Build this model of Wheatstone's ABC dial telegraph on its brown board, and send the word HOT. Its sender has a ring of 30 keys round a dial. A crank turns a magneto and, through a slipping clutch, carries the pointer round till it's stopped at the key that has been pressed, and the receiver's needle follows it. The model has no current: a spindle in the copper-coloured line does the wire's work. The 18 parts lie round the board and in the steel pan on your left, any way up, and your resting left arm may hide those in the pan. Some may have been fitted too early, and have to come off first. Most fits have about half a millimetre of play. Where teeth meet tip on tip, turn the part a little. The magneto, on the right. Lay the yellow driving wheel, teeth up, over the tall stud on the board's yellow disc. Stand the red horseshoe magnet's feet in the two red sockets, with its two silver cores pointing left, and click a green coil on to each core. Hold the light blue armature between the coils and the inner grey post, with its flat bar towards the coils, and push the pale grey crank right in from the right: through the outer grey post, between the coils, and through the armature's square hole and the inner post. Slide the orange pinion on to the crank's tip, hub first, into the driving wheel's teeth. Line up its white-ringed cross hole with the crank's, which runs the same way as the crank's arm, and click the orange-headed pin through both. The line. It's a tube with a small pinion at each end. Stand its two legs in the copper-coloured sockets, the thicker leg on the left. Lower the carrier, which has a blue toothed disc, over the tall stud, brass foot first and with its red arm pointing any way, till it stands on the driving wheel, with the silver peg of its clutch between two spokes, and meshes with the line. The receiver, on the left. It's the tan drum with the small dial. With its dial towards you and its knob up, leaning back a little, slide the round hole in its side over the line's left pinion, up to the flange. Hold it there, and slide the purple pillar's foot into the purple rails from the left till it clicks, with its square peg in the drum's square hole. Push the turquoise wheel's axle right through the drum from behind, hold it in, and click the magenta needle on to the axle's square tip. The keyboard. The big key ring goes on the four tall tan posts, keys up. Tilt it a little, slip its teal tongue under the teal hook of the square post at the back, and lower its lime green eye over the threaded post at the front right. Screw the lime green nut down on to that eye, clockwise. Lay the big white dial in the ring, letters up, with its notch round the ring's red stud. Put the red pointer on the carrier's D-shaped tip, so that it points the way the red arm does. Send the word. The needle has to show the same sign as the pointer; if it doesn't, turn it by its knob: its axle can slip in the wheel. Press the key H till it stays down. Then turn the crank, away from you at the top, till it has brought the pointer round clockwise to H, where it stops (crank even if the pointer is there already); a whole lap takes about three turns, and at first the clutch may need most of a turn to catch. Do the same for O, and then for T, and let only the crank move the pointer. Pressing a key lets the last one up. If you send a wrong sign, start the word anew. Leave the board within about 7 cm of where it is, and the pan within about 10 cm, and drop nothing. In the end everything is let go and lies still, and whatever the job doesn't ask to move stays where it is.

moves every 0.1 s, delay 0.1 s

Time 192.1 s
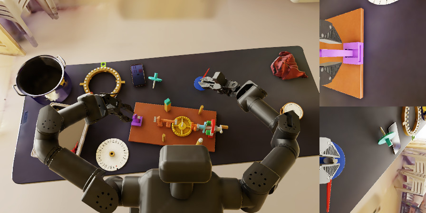C567 R549814423439564548550483585012e616736317 L450817369550586494513500599037e391707308

R496460497
R492450491500500501490
R484447477499500502490
R478449465498501502490
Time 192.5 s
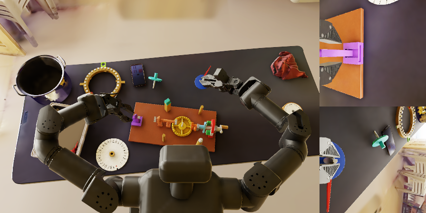C567 R548801419440565547550485585012e622729314 L450817369550586494513500599037e391707308

R473456456497500501490e519487479
R472459454498499501490e516491481
R471463451498499502490
R472468449497500501490
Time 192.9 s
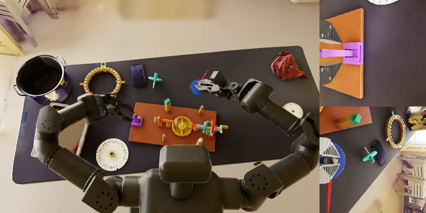C567 R539785401440567544552491585012e630723306 L450817369550586494513500599037e391707308

R471469449497500500490
R471471448497499500490
R470477447497499501490e503500495
R471482447497500501490e501504498
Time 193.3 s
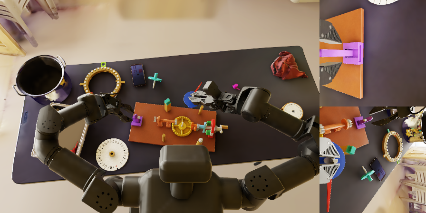C567 R528775378440570540552496585012e633719303 L450817369550586494513500599037e391707308

R476501456497500501490
R481516468498499501490
R489526482
R495527492
